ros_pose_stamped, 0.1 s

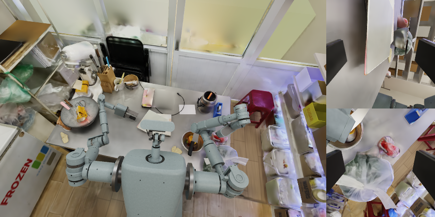R 338 -405 376, 28 -1 -96, 59 -79 18, 88. L 530 238 90, -17 -92 -35, -6 -34 94, 88. Camera -134 -43 1371, 51 3 -86, 9 -100 2
right_pose: {position: {x: 0.3383, y: -0.4049, z: 0.3756}, orientation: {x: 0.936, y: 0.322, z: 0.134, w: 0.052}}
right_gripper: {position: 0.0877}
left_pose: {position: {x: 0.5300, y: 0.2384, z: 0.0899}, orientation: {x: 0.817, y: -0.070, z: -0.052, w: 0.570}}
left_gripper: {position: 0.0877}

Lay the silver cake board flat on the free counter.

left_pose: {position: {x: 0.5298, y: 0.2103, z: 0.0753}, orientation: {x: 0.810, y: -0.071, z: -0.052, w: 0.580}}
